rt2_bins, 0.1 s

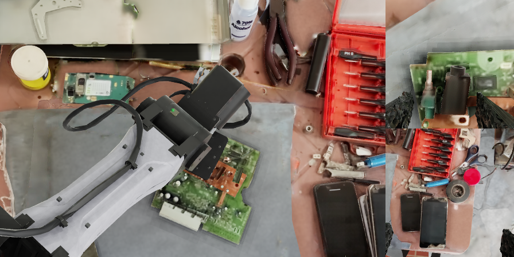R 267 -357 305, 46 -1 -89, -3 -100 0, 94. L 358 -5 28, 22 -14 -97, -48 -88 2, 54. Camera 129 60 872, 29 -8 -95, -2 -100 8

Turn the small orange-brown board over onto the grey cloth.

0 128 128 128 128 128 128 0 128 128 128 128 128 127 120
